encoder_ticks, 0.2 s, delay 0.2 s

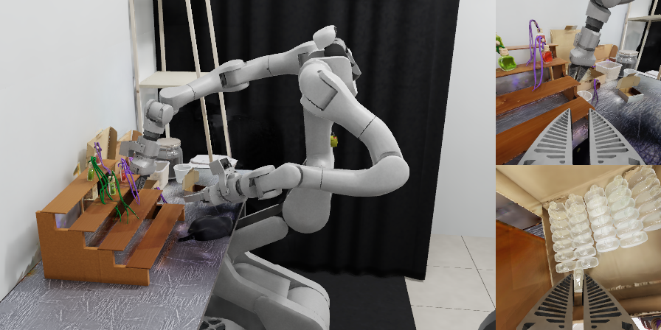R joints -7 -12 -96 -61 153 -21 -55, 374 71 32, 28 20 -94, -18 -95 -25, 15. L joints 141 12 -25 -148 -13 24 -37, 116 193 123, 78 -47 -40, -52 -86 0, 29. Base. Camera -364 1774 831, 17 -92 -34, -98 -19 0
1970,1914,960,1358,3790,1810,1419,15,3650,2184,1761,363,1899,2325,1622,29,0,0,2048

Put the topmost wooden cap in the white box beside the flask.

1970,1890,961,1301,3790,1836,1403,9,3650,2184,1761,363,1899,2325,1622,30,0,0,2048
